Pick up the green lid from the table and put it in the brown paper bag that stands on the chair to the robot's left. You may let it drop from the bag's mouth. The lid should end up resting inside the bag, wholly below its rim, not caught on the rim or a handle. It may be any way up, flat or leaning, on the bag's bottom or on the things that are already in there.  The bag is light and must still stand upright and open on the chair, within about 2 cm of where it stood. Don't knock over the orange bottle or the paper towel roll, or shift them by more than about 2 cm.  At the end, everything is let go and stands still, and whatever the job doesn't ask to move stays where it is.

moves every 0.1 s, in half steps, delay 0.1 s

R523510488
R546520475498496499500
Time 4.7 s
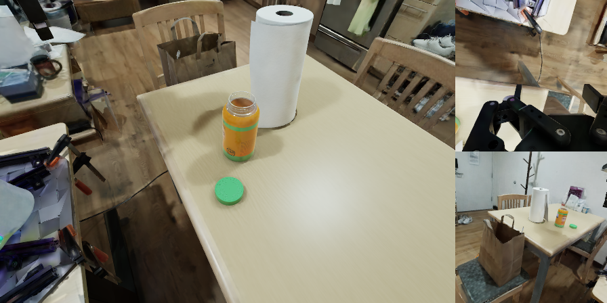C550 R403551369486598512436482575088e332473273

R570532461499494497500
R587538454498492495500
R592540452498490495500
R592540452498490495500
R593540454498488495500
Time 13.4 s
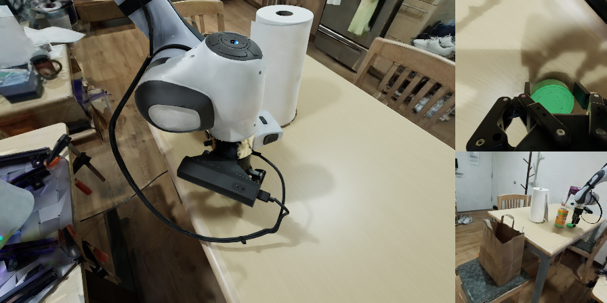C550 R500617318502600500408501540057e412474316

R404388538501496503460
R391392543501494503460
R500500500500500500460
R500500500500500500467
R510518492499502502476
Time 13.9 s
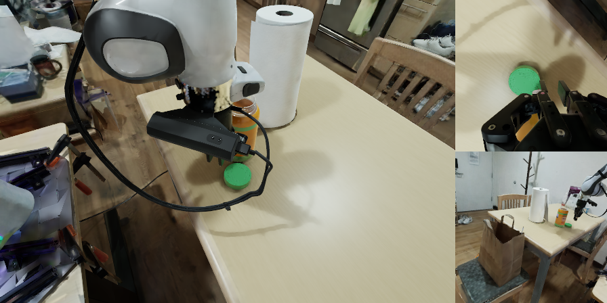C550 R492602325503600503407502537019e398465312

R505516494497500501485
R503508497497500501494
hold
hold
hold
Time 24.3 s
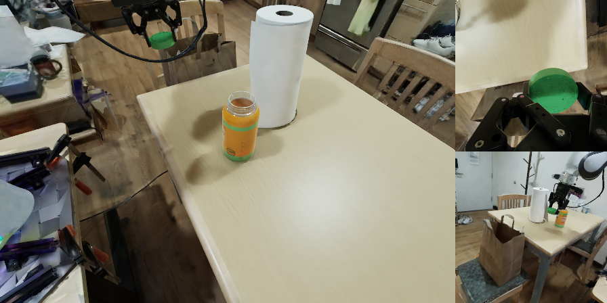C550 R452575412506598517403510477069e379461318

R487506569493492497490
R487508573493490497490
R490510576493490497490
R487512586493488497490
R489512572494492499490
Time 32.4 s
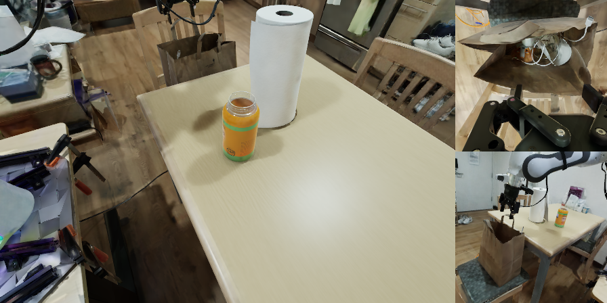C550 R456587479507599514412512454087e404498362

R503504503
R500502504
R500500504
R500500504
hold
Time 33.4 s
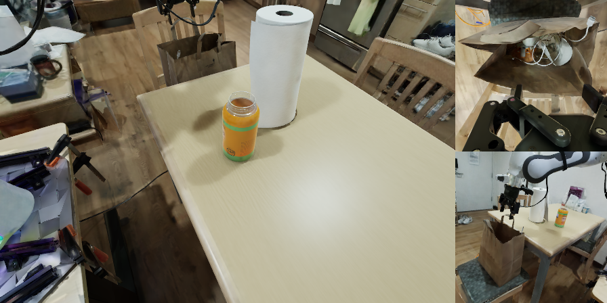C550 R456587479507599514412513454087e404498362

hold
hold
hold
hold
hold
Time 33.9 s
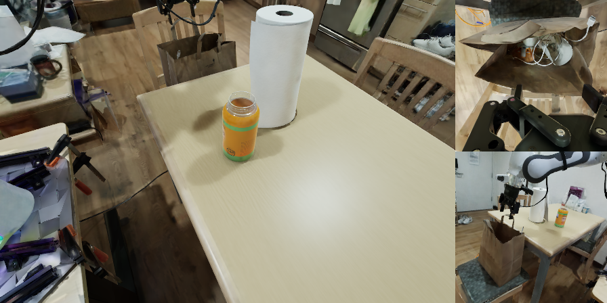C550 R456587479507599514412513454087e404498362

done
